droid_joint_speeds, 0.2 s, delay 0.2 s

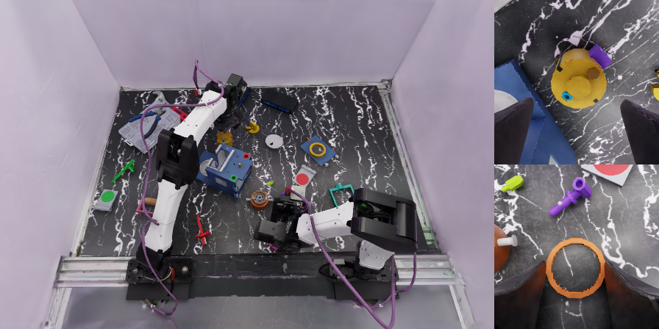R joints 75 95 36 -21 60 79, 189 -96 19, 86 -14 -49, -16 -99 0, 59. L joints -25 139 132 -72 -22 -63, 465 123 79, 30 26 -92, 64 -77 -1, 86. Camera -178 29 962, 50 1 -87, -1 -100 -1

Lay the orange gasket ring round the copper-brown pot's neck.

[0.00, -0.16, 0.06, -0.20, 0.01, -0.03, 0.79, 0.00, 0.00, 0.00, 0.00, 0.00, 0.00, 0.01]
